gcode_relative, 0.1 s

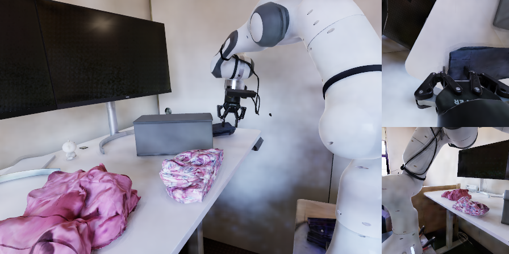R 447 -536 37, 8 9 -99, 84 53 12, 60. Camera 133 512 291, 44 -87 -23, -90 -44 -4

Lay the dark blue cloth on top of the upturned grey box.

G91 G1 X-0.2 Y-0.1 Z-1.3 A0.0 B0.0 C0.0 S20.1
